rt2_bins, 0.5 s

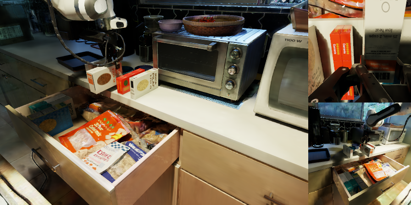R 647 111 365, 9 1 -100, 6 100 1, 44. Camera 31 -589 673, 69 53 -49, 60 -80 -3

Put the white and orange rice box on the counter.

0 172 125 124 128 128 128 242
